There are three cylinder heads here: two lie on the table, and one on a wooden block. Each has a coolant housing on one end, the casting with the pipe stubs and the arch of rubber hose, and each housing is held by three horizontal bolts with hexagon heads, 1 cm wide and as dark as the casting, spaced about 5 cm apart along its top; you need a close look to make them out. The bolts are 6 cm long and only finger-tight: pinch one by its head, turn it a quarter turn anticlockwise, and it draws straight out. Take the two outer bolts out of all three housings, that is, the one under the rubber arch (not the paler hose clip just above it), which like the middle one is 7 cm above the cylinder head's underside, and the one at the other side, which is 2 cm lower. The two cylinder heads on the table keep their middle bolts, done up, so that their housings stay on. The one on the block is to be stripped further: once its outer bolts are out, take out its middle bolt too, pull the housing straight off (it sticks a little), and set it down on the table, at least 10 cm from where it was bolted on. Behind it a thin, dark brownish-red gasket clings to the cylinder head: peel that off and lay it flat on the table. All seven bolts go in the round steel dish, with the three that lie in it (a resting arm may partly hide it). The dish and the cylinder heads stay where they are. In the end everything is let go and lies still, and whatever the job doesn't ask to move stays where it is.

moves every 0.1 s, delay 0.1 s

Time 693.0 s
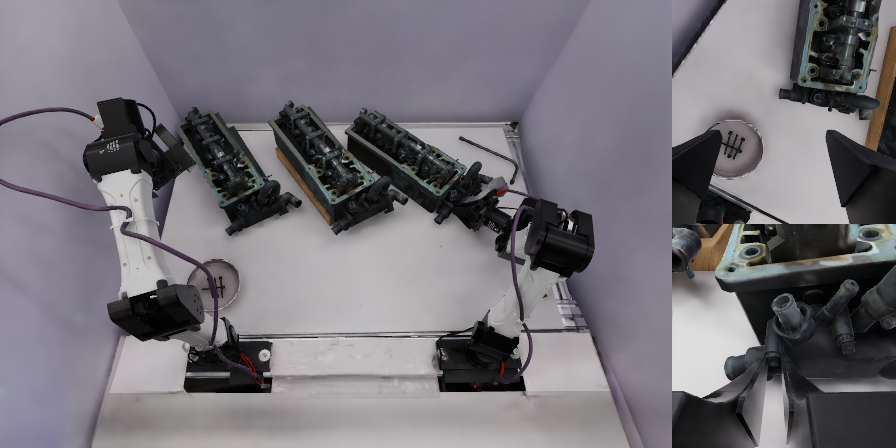C560 R583725394427511567568511572013 L408664373474580554575481564087

R497499496525497477490
R496499496526497476491
R496499496526497476491
R496500496525498476491
R500500500500500500491
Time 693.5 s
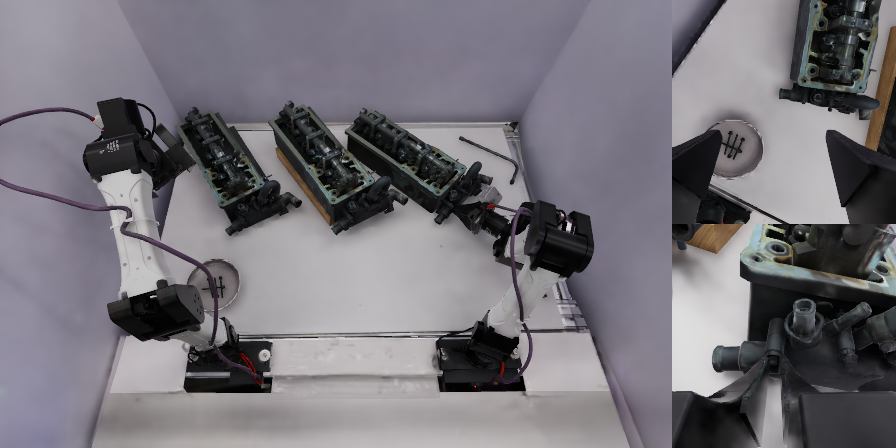C560 R583725393426510567563477574010 L408664373474580554575481564087

R500500500500500500491
R500500500497500502491
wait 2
R499499499506499494491
R497499498511499488491
R497499498517498482491
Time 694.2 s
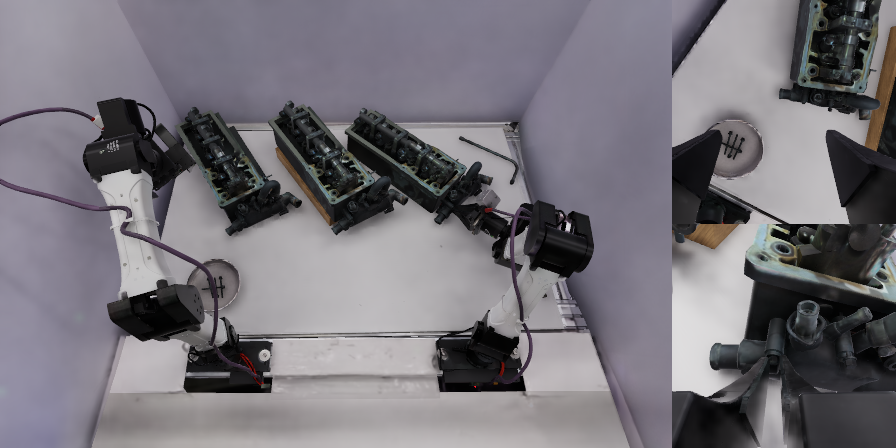C560 R583725393426510567562472573010 L408664373474580554575481564087

R496500497522498478491
R496500496525498476491
R496500496526497475491
R496500496527497474490
R496500496527496475491
